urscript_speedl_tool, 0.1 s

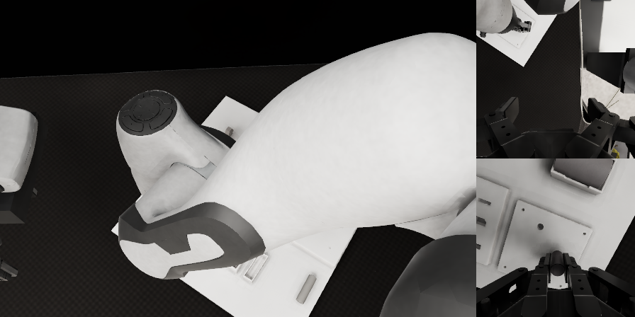R -105 724 294, -1 100 1, -21 1 -98, 15. L -243 449 167, 1 100 0, 2 0 -100, 85. Camera 771, 0 87 50, 100 0 0

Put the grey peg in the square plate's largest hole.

speedl(in_tool([0.000, 0.000, 0.000, 0.00, 0.00, 0.00]), a=5) # right
rq_move(244) # right
speedl(in_tool([0.000, 0.000, 0.000, 0.00, 0.00, 0.00]), a=5) # left
rq_move(0) # left
